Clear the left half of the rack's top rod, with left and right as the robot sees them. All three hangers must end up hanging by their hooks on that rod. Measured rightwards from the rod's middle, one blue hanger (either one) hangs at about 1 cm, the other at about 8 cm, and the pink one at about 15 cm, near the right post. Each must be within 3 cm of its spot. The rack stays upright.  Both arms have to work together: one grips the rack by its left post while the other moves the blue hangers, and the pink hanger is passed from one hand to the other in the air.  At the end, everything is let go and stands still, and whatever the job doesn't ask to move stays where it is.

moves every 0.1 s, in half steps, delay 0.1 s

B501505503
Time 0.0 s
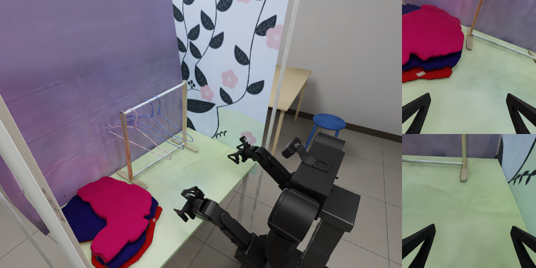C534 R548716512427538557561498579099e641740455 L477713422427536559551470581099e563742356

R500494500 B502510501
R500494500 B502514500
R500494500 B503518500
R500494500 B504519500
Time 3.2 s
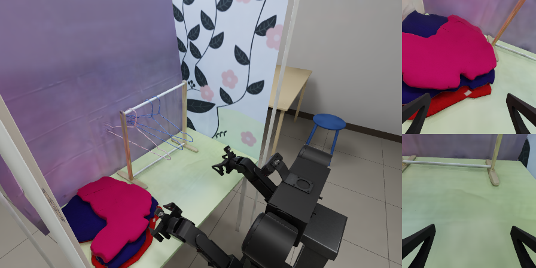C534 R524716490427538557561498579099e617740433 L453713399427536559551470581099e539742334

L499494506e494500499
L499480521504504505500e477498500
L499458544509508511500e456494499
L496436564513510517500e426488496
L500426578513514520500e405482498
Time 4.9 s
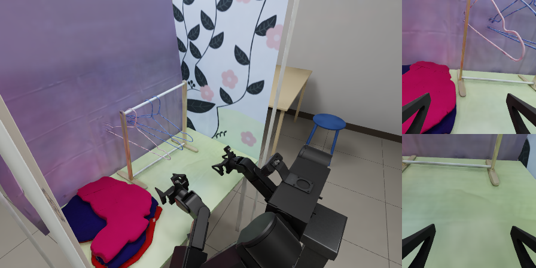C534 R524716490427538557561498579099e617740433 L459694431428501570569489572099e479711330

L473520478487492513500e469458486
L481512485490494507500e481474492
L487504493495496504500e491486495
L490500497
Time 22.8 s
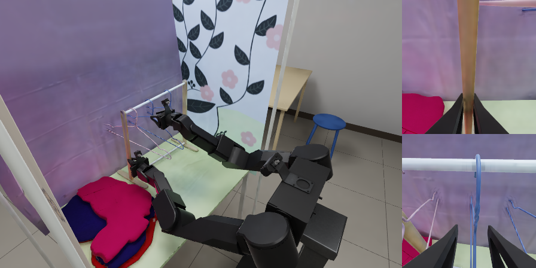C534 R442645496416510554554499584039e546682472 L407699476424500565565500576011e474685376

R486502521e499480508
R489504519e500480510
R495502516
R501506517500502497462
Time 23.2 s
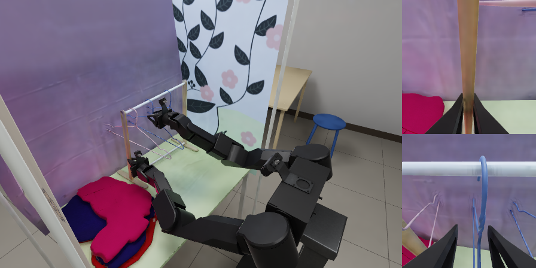C534 R438645498416510553553501585039e544679472 L407699476424500565565500576011e474685376

R504506515500502497462
R507502512500502500478
R507500512
R506502511
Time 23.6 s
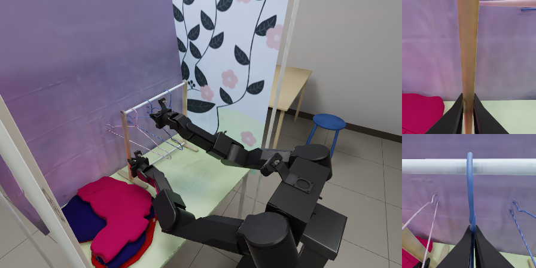C534 R438646498416511553553501584004e544678472 L407699476424500565565500576011e474685376

R506500511
R507490512
R506482511
R505480509
R503488508
R503500508
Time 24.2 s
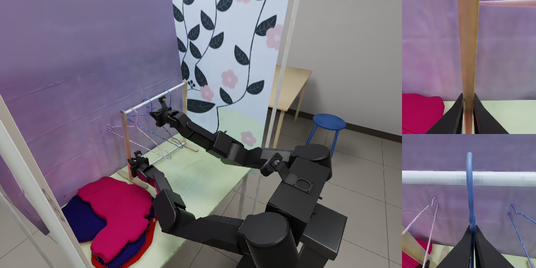C534 R438643499416510553554500584004e544677472 L407699476424500565565500576011e474685376

R503502508
R503502508
R503502508
R504502505
hold
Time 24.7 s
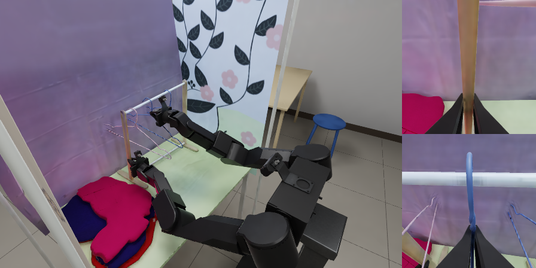C534 R438643499416510554554500584004e544677473 L407699476424500565565500576011e474685376

hold
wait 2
R507500510
R516498521501502502497
R533498546501506502497
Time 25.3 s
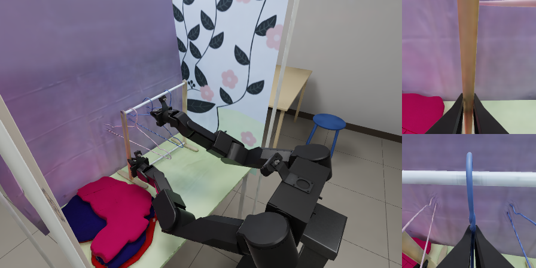C534 R439644501417511554555500584004e546677474 L407699476424500565565500576011e474685376

R543498555501506502497
R549498561501506502497
R550498558500506503497
R532506536
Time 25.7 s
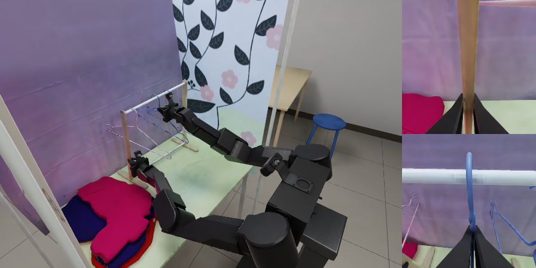C534 R447644512419510558558499581004e550678478 L407699476424500565565500576011e474685376

R517514515
R503514498
R502504493
R502502496500500500531
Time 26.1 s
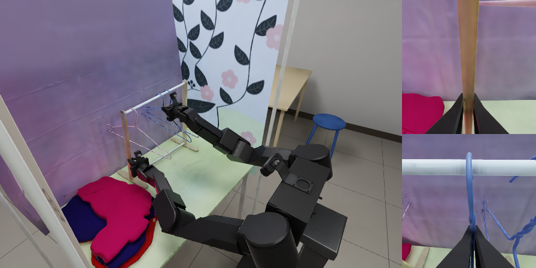C534 R450645516420510559559499581004e554680480 L407699476424500565565500576011e474685376

R503502498498500501531
R502500496498500501523
R502500496500500500505
hold
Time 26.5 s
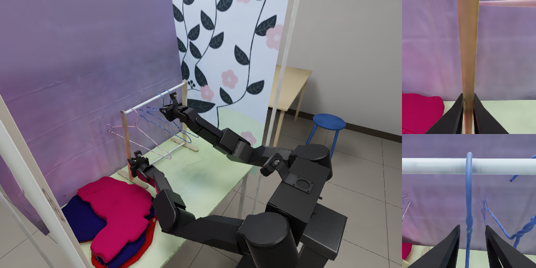C534 R450646516420510559559499581033e554680480 L407699476424500565565500576011e474685376

hold
hold
R513498490 L500500500500500500529
R525494480 L500500500500500500529
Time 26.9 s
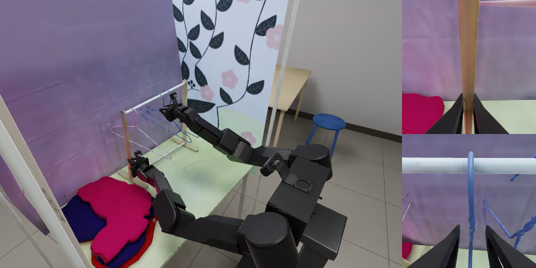C534 R451646515420511559559500581033e555681481 L407698476424500565565500576016e473685375

R543486467 L513500487499500498525
R554480459 L524504476497500500506
R537480466505498504500 L523506477
R529478462505498504500 L531526461
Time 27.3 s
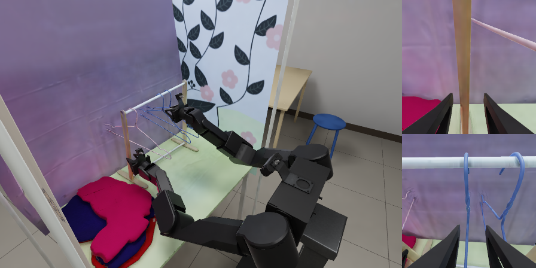C534 R458644510420511559560500580033e558685481 L410694474424498565565499576040e473687372

R533484457504500502500 L545526450
R537482446505496504500 L560518446
R535482440505496504505 L564516448497504500506
R534476439505498504505 L566512452498504501506
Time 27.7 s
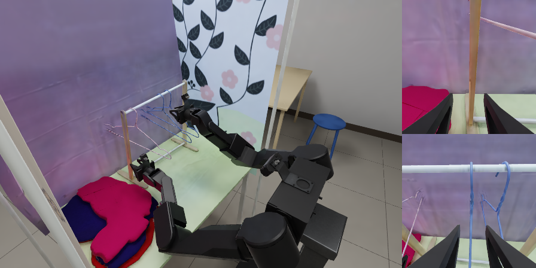C534 R467641502421509560560501580035e560688481 L418696464423500563563499577042e472694361

R530476434505496504500 L566512452
R517482454505496504500 L546518467
R516486452505496504500 L544518466
R524488446 L549516455498500501500
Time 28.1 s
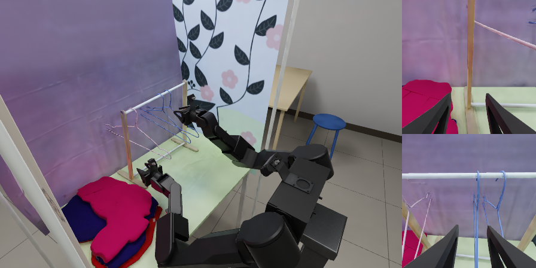C534 R472637494420506560560501580037e561689481 L427695457423498564564499577045e472698353

R529482430504496502500 L560518446
R515484448505496504500 L543526464
R513486447505494504506 L548514471500498507505
R519488443504496502506 L555510463504490512505
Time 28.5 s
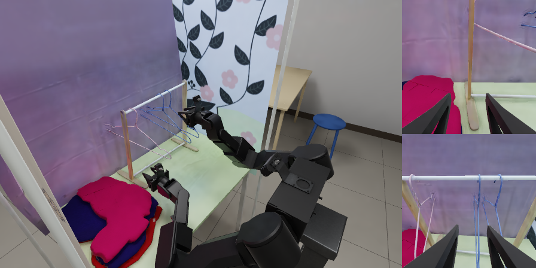C534 R478634487421504561561500579038e560689481 L436694449422495563563499578046e472702347

R524480429504494505500 L575524463503496508500
R510484444502494503500 L554526479
R503488455502494503500 L551516481503496510500
R508490461 L555504470507484520500
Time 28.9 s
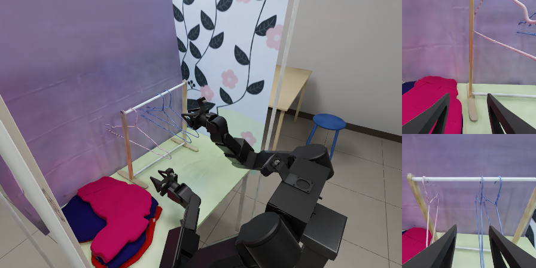C534 R483632479421502561561500579042e559690480 L445693443420486558558500581048e476706346

R504488459501494502500 L562526485505492509500
R496490468502494503500 L577524499507496510500
R494494479 L576508484511490517500
R492496483 L566518494506496511500
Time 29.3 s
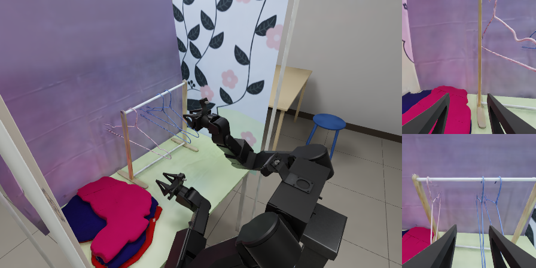C534 R485632476421502561561500579042e558690479 L455691436417470546548501588048e480711348

R492496483 L562510518505496509500e553546533
R492496483 L561490534507490512500e560544555
R492496483 L547508542506490501500
R495496486 L527502548498494504500
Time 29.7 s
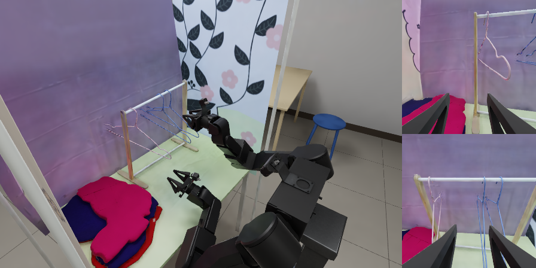C534 R484632475420502560560500580042e558690479 L467687438418458539544498590048e488717355

R498496494 L512502551494498499500e536514540
R498496497 L510490553e540516540
R499496498e493508490 L504494538501496494500
R499498498e494510489 L503512530493496498500
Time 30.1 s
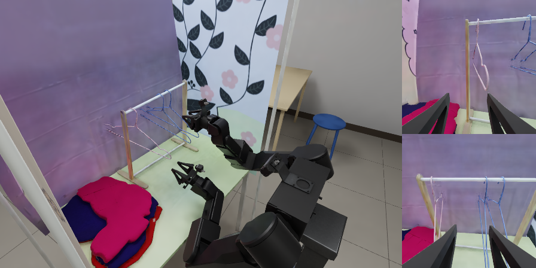C534 R483632474420501560559499580042e557690478 L470683447418456538543498590048e493718364

L503510523
R503504508 L504504522e527514512
R503504508 L504498522e528516514
R503504508 L501508517
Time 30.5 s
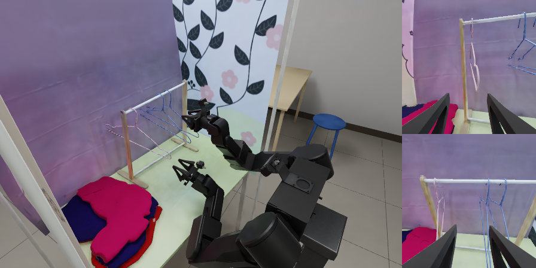C534 R483631473419501559559499581042e556690477 L471681450418456538542499591048e496719367

R501502504 L505520519
L506516521
L507510522
L505508516
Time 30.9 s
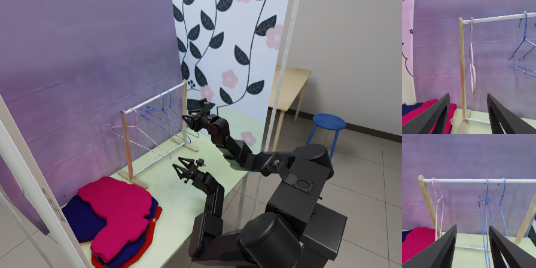C534 R483631474419501559559500581042e556691477 L471682453418458538542499591048e498719369

Re497510492 L503508510
Re497508492 L500508507e512508503
R498502497 L502506509e512506503
R498500494 L502510506
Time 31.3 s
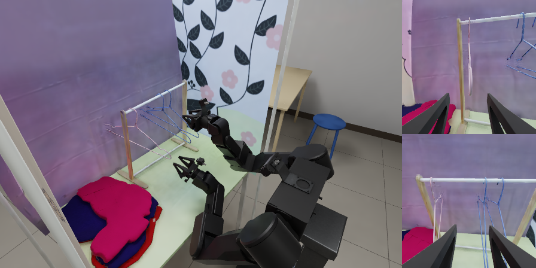C534 R484631474420501560560499580042e557691477 L471681454418457538542499591048e498719370

R498498494 L506516508
R498500494 L504512505
R499500496 L505510504
L504508502
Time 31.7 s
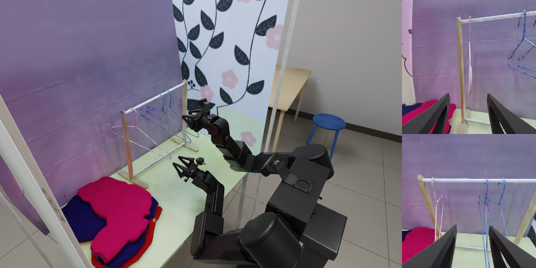C534 R483631474420501559559500580042e556692476 L471681454417458538542500591049e499719371

L504504502
hold
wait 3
L488494507
L475488514501502502500
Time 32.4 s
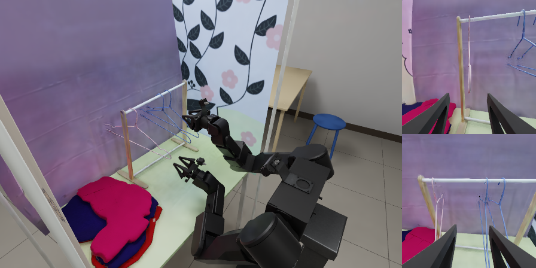C534 R483631474420501559559500580042e556692476 L471682455417458538542500591049e499720371

L454476523503502500494
L440460524504500502494
L443450521504498502493
L455460517
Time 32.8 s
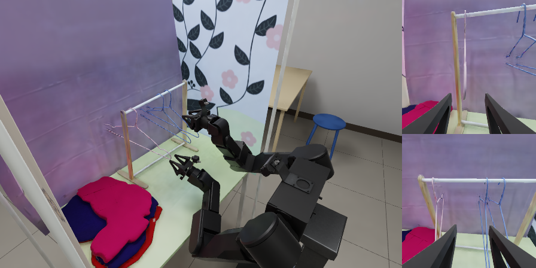C534 R484631474420501559559500580042e556692476 L465681459418458540544501590042e497717372

L473476511504498499460
L484482502503498500460
L490486500502500499476e486484505
L490484500e485484504
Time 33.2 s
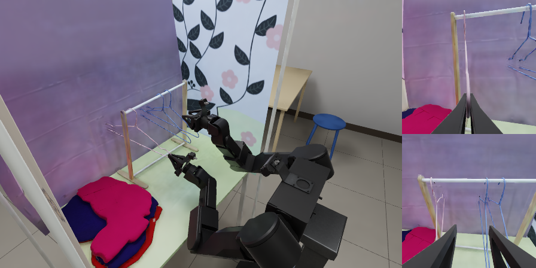C534 R484631474420501559559500580042e556692476 L462679461418458539543500590004e496715374

L490482500
L490484497
L490486497
L490476497504498505497
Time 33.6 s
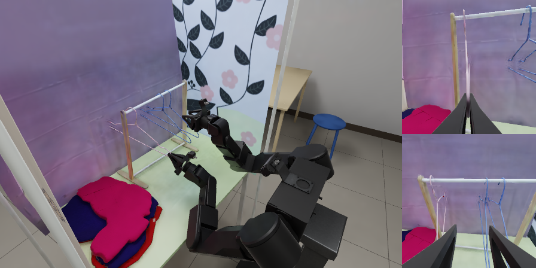C534 R484631474420501559559500580042e556692476 L461677462418458540544499590004e495714375

L489466499503498508497
L506454488506500511497
L526448478507502515497
L545470460508510514497e479502466
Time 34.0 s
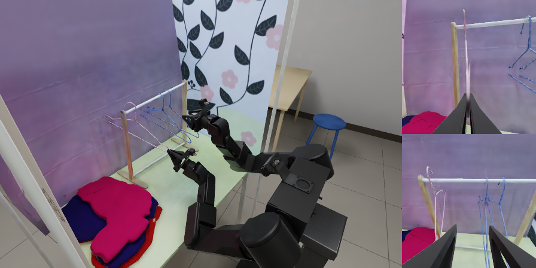C534 R484631474420501559559500580042e556692476 L462671461420453538543499590004e493712375

L555492450507516510497e484516449
L549508452503516508497
L547520453504514505497
L545522460502512503497
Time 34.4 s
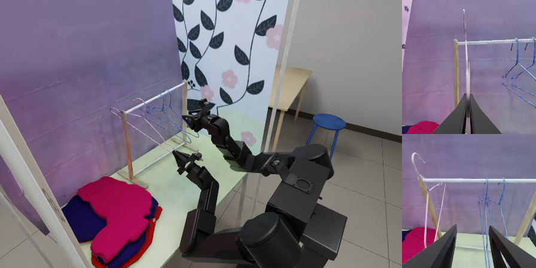C534 R484631474420501559559500580042e556692476 L470668453427446542550499586004e490713368

L539516465502510503497
L532512470502510503497
L526512475501508502497
L518512481
